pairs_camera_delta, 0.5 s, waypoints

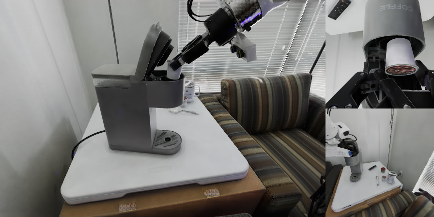R 35 -126 445, -75 52 41, -13 49 -86, 50. Camera 432, -1 -86 -51

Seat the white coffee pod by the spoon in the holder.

position x=-11 y=-2 z=+7 rotation rx=+0.9 ry=+0.2 rz=+0.3 grip=-40
